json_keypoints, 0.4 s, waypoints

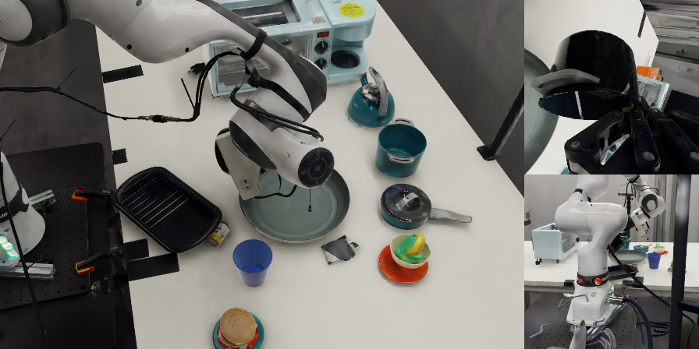R 534 25 190, -15 86 -48, -26 44 86, 5. Camera 363 -846 1031, 15 65 -75, 97 -23 0
{"arm": {"points": [552.2, -78.5, 248.1, 537.2, 19.5, 179.3, 530.5, 30.5, 201.1]}}

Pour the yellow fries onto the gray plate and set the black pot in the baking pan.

{"arm": {"points": [594.5, -100.8, 215.8, 574.5, 3.5, 158.9, 576.1, 11.7, 177.1]}}
